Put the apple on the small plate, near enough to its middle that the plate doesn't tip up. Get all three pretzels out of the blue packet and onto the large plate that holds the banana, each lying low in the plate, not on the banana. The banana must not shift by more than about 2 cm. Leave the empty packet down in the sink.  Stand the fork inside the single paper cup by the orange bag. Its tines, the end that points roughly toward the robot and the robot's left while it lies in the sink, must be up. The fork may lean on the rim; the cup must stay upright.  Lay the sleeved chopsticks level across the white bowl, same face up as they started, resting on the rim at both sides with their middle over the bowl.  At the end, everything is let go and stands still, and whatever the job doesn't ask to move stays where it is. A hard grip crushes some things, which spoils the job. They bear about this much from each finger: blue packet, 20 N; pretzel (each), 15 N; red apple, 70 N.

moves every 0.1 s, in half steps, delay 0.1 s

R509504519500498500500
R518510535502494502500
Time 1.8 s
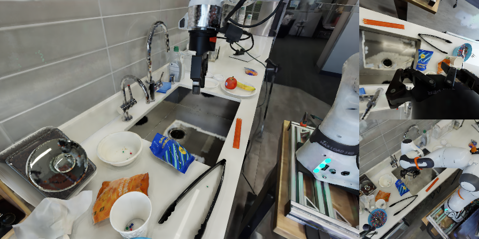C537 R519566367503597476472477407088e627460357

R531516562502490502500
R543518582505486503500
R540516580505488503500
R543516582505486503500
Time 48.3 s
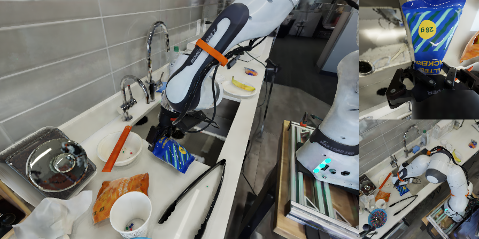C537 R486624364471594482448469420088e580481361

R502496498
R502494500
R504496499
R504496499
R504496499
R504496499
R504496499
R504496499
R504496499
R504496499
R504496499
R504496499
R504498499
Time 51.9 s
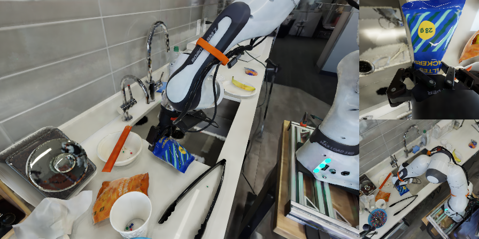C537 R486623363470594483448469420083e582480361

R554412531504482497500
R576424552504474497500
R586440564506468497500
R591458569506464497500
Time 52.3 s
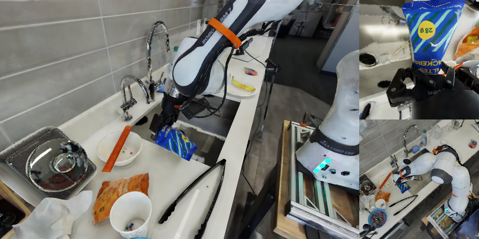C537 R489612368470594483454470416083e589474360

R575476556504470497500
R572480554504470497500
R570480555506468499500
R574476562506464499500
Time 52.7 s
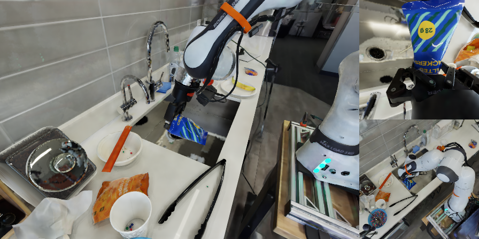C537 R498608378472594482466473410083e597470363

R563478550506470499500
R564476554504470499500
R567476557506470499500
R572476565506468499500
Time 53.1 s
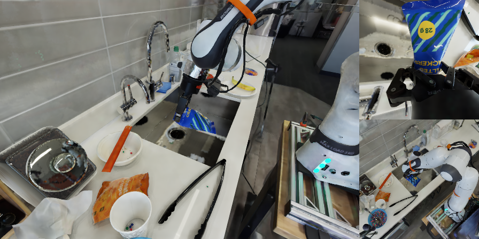C537 R507605388475595481480476405083e603467365

R562480554504474497500
R563482556502476498500
R565484558502476498500
R571486567504474497500
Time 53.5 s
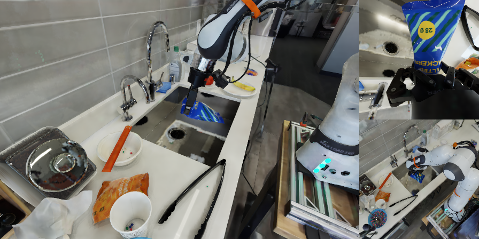C537 R513602396476595481489478403083e607465366

R560488554504478497500
R561490558502480498500
R561492560502482498500
R567494570500482498500
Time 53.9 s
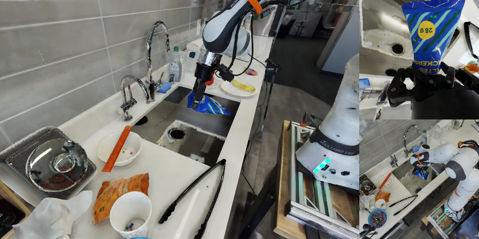C537 R521601405478596481498480402083e610464368

R557496557500484498500
R557496559500486498500
R558496563500486498500
R561496571500484498500
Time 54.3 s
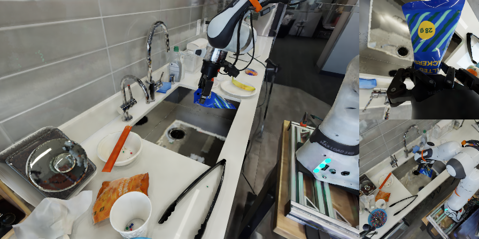C537 R530601416479596480503480402083e613464370

R549496560500486498500
R548494565499486496500
R548496569499486496500
R554498578499486496500
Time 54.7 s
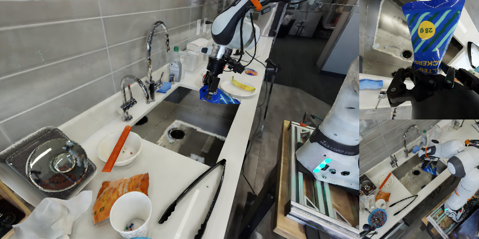C537 R536601424480596479507480402083e614464372

R544500565499488496500
R547504571499486496500
R548508575499486496500
R553512582499484494500
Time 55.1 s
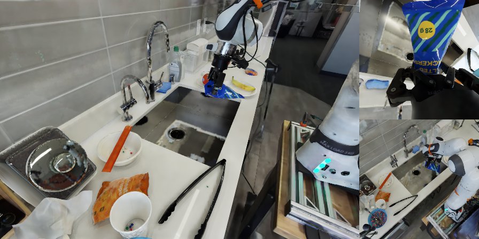C537 R543600433481596479510481402083e615464374

R545512571497486494500
R545512573497486494500
R548512577499486494500
R554512586499486494500
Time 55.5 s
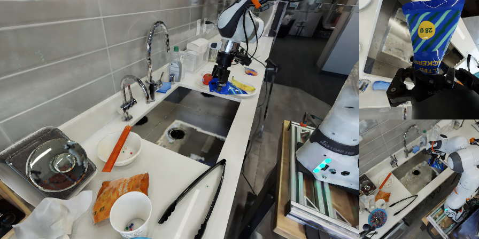C537 R550600443482596479514481403083e614465378

R545510571499488494500
R548510575497486496500
R550510577497486494500
R556512586497484494500
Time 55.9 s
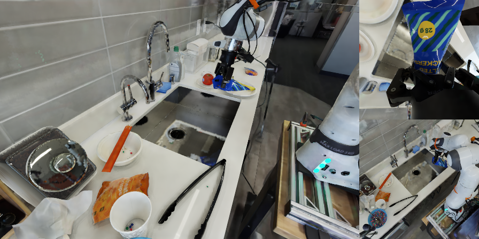C537 R557600452484596478518481403083e613467382

R547512573497486494500
R550512575497486494500
R552514578497486494500
R557512585499486494500
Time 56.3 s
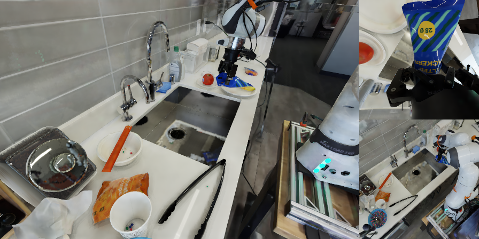C537 R564600462485596478522481404083e612469386

R547512573497488494500
R550512575497486494500
R552514578497486494500
R558514587497484494500
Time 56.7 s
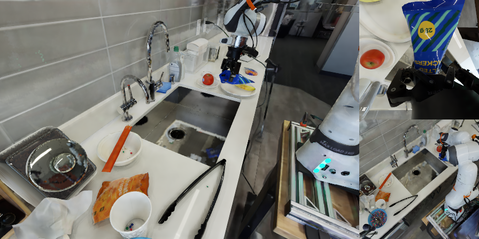C537 R571600472487597478525482405083e611472391

R549514573497488494500
R552514576497488494500
R554516578497486494500
R559516585497486494500
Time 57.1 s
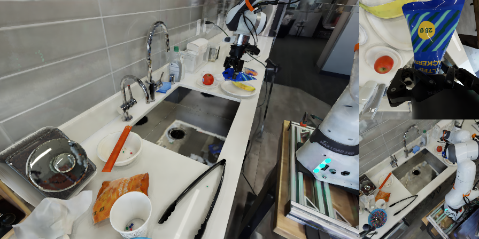C537 R578601483488597478529482406083e610476397

R551516572497488494500
R554520576498488490500
R554524578498488488500
R557528585500488486500
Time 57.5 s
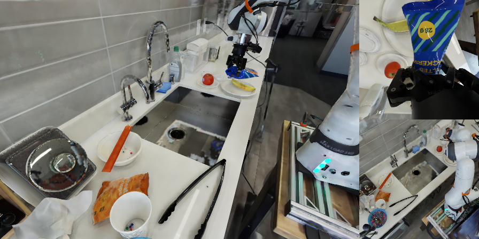C537 R585601492491597479532482407083e609480402

R549526573498490488500
R551532572500492486500
R549534571501494484500
R548534567501494484500
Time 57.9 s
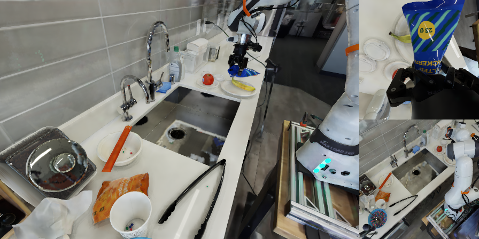C537 R591603501496598480533483407083e608485408

R543532562502494486500
R535528549500496488500
R532524541500496488500
R529522538498498490500
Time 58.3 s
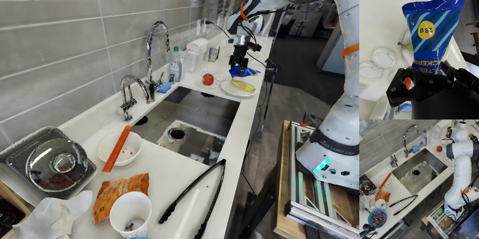C537 R595606508502599483533483407083e607490412

R528520534498498490500
R528520530498498490500
R527520528498498490500
R525520526498500490500
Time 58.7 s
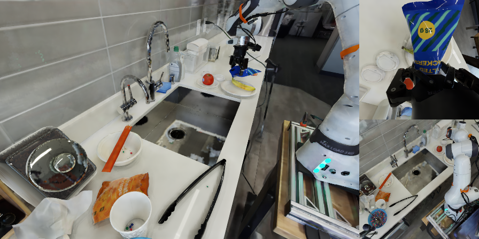C537 R597607512505599484534484407083e606492414

R525520526498500490500
R523518524499500492500
R520516519497500492500
R519514515497502494500
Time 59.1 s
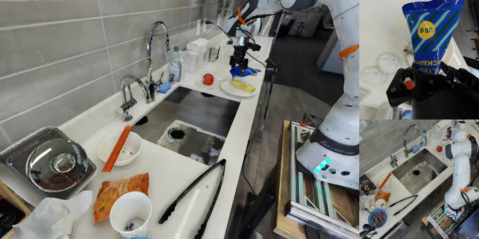C537 R599608514507599485534484407083e606494415

R516514511497502494500
R516512509495502495500
R516512509495500495500
R516512509495500495500
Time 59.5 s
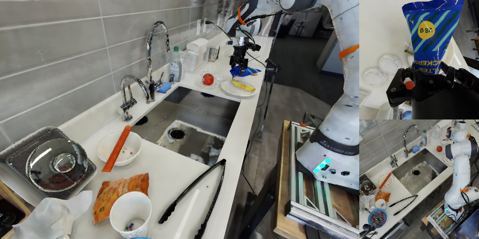C537 R599608515508599485534484407083e606495415

R512512508
R505510505
R498506502
R496502501
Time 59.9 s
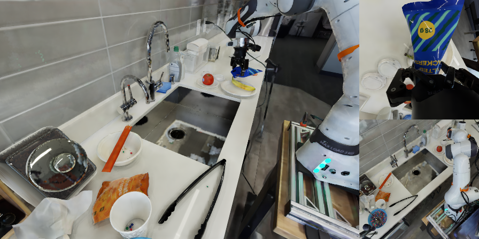C537 R601610516510598484533481408083e606497417

R496498499
R498496498
R500496498
R499498496
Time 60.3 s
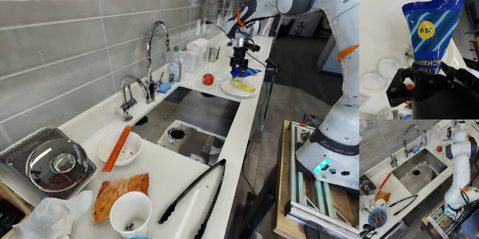C537 R601610516510598483533481408083e606497418

R501498496
R499498496
R501498496
R499498496
R499498496
R499498496
R501498496
R501498496
R501498496
R501498496
R499498496
R499502496503500495500
R499508496507500491500
R498514498511500482500
R494520501514500475500
R494524503517500471500
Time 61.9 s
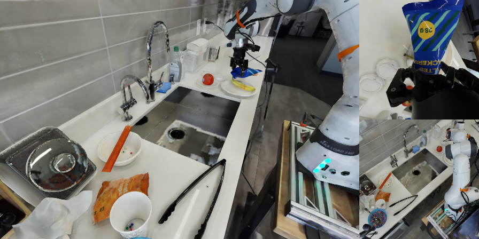C537 R601611515514598484532480407083e605497417

R495526505519500468500
R500526510519500470500
R502526514518498475500
R505524517518498475500
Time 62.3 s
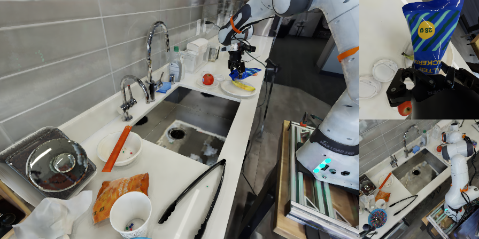C537 R599613513529595490529481406083e599497413

R508520521518498475500
R510516512518498475500
R511514504518498475500
R513510494518498477500
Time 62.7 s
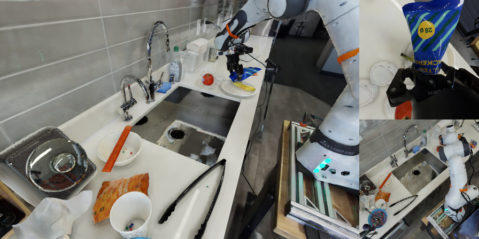C537 R600615512538592494527483405083e595498411

R514506487518498477500
R514504487517498479500
R514500485517496481500
R514498487515496483500
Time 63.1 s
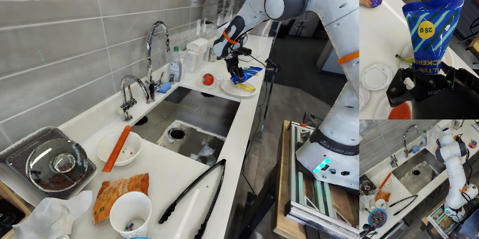C537 R602616508548588499525485404083e590498407

R514496485515496483500
R513494483516498485500
R511492484516498485500
R511492484516498485500
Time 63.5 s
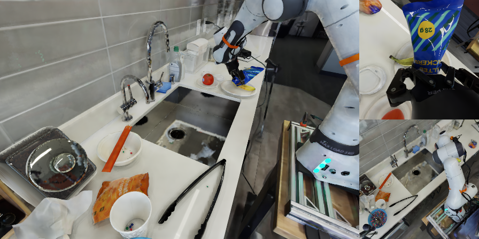C537 R604617503557582503524487404083e586497403

R511490484514496487500
R509490484514496487500
R509488484514496487500
R509498482516498485500
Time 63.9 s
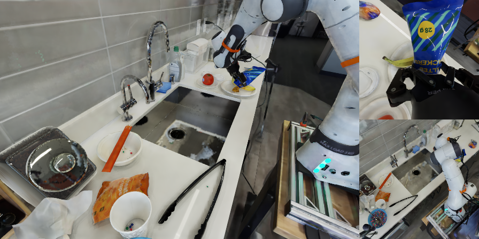C537 R606617499563577506523488404083e583497399

R509508480516496485500
R505506491517496483500
R503502504519496478500
R499496516522496474500
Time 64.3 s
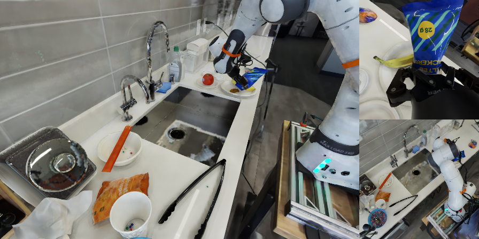C537 R607618493568573508523490403083e580497395

R496494523523496470500
R496492525523496470500
R494490525521496468500
R493462530516496475500
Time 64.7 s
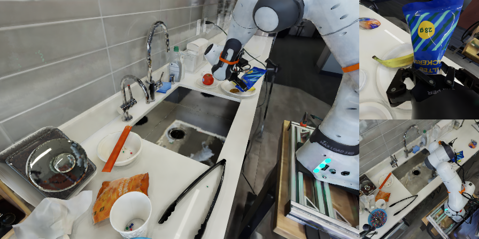C537 R608620492577562514523495403083e574502391

R493436532513498483500
R479414522510506496500
R465402510507514507500
R443418488503522520500
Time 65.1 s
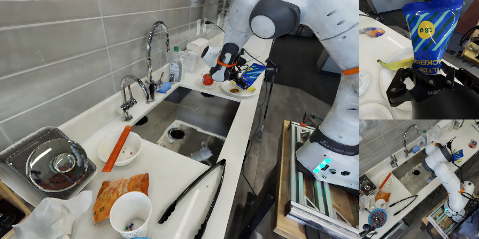C537 R608614493581557516522496402083e572503389

R426436470501530530500
R416454460498536537500
R413466456499538539500e539452505
R411472457499538539500
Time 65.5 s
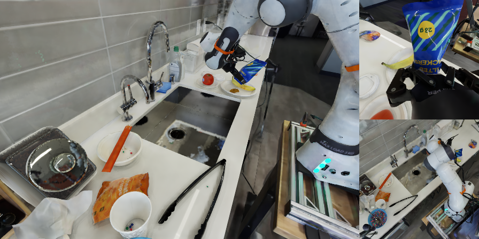C537 R600606488575566505508498400083e576496387

R412476459499538539500
R414476460497540541500
R414474460497540541500
R414474462497540539500
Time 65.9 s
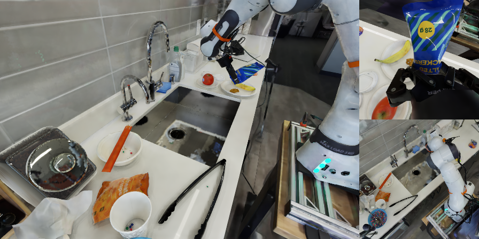C537 R589603480561579491489496401083e581490388

R419474465498536537500
R433478475499530529500
R442482480500526524500
R448486481500522522500
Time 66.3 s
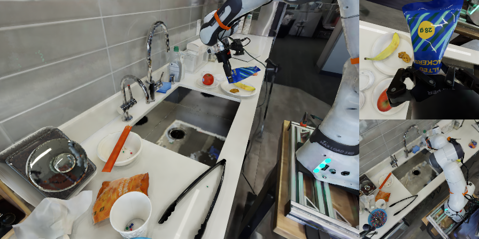C537 R579600474546587480474492404083e585486388

R455488484499520520500
R461490484499518518500
R469490487498514514500
R472492489498512513500
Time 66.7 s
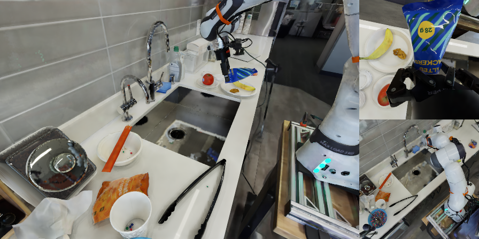C537 R574599471537590477467489406083e587484387

R472492491500512512500
R470492491500512512500
R470492491500512514500
R472492493500512512500
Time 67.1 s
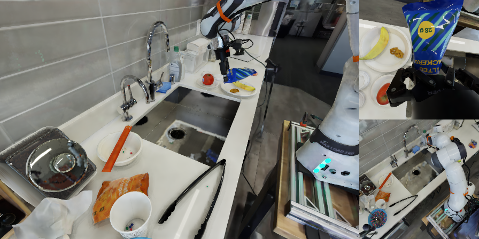C537 R572599469533591474463487408083e589482387

R479492496500510510500
R484494501501506508500
R486496502501506508500
R486496502501504506500
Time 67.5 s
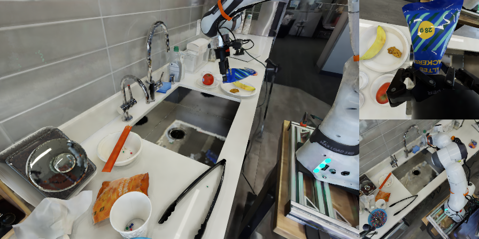C537 R571598468530591473462486409083e589482387

R487496504501504506500
R489496504501504506500
R491498506
R495498505
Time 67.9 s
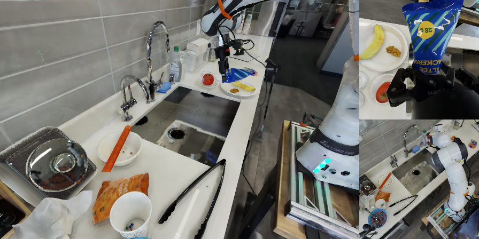C537 R569598468528592473461485409083e590481387

R497500507
R497502505
R499502504
R499502504
R499502504
R499502504
R499502504
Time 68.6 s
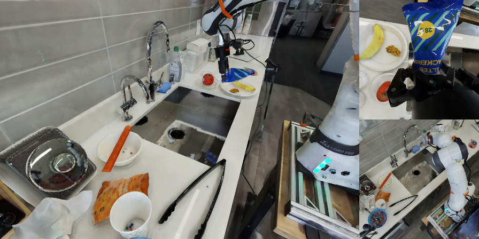C537 R569598468527592473460485410083e590481387

hold
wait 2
R482512489506502501500
R461522476509506505500
R444532457514510508500
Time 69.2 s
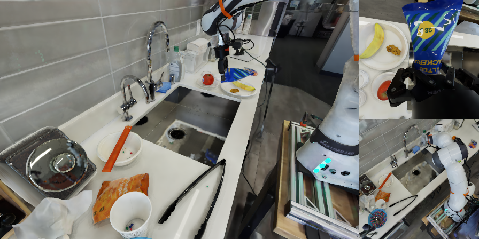C537 R567598469526593474460486410083e590481386

R435538442516512509500
R438536436516510511500
R439536431515512514500
R441534431515512516500
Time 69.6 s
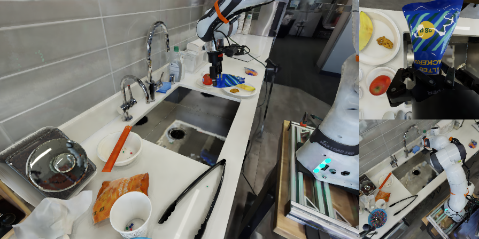C537 R556604464521596481455492411083e588480382

R442534433515514516500
R460524444512510512500
R464534447510510510500
R467544451510508512500
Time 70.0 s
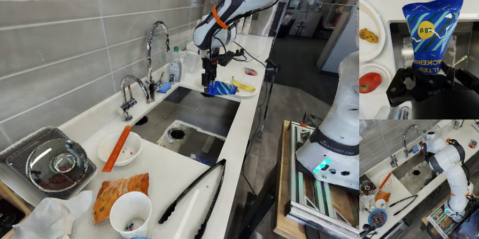C537 R546610457513598488451496413083e587479378

R463558450513510514500
R477548459510506508500
R486560466509506507500
R492574477509504507500
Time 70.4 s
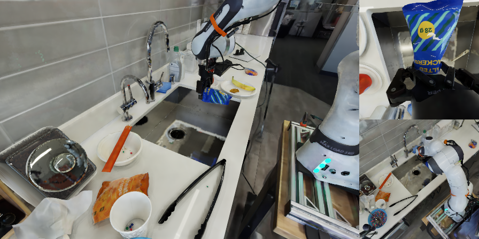C537 R539617451506600493447497415083e586480376

R495592483510504508500
R502578487507500505500
R511584496507496503500
R514588502505496505500
